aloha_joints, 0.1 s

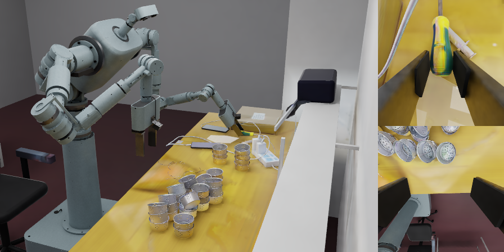R joints 8 37 59 -116 82 124 50, 383 -418 297, -3 0 -100, -1 -100 0, 88. L joints -134 -86 110 -114 23 87 -22, 521 466 59, 49 28 -82, 16 -96 -24, 33. Camera 1002 -1675 887, -32 88 -34, 94 34 0
[-2.330, -1.493, 1.920, -1.988, 0.395, 1.520, -0.391, 0.37, 0.140, 0.640, 1.028, -2.028, 1.430, 2.168, 0.874, 1.00]

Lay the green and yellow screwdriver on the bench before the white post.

[-2.361, -1.517, 1.975, -2.029, 0.380, 1.604, -0.345, 0.25, 0.134, 0.638, 1.027, -2.035, 1.430, 2.164, 0.879, 1.00]
